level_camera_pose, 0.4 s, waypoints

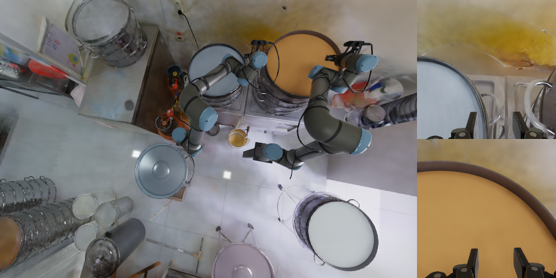R 742 897 676, 8 70 71, 99 0 -12, 41. L 236 909 739, 8 71 70, 99 0 -12, 40. Camera 1308, -9 99 14, 100 10 0
R686724419508570571599500488041 L559727435508571570599500488040

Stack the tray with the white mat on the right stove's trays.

R646724414521571568595500470041 L525737452521571567595500470040
